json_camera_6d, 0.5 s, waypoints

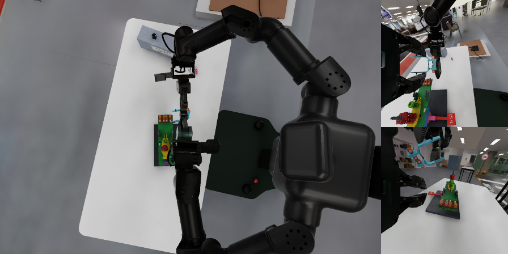R -31 -51 1064, 0 92 38, -19 -37 91, 15. L -41 -47 951, -11 -60 79, -14 80 59, 57. Camera 1193, 1 -11 -99
{"right": {"position": [-0.031, -0.051, 1.064], "rotation": [-0.982, 0.076, -0.173, -0.189, -0.374, 0.908], "gripper": 0.015}, "left": {"position": [-0.041, -0.047, 0.951], "rotation": [0.984, 0.046, 0.174, -0.142, 0.795, 0.589], "gripper": 0.057}}

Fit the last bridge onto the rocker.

{"right": {"position": [-0.031, -0.051, 1.064], "rotation": [-0.982, 0.076, -0.172, -0.188, -0.376, 0.907], "gripper": 0.014}, "left": {"position": [-0.072, -0.051, 0.950], "rotation": [0.927, -0.348, -0.139, 0.367, 0.763, 0.533], "gripper": 0.016}}
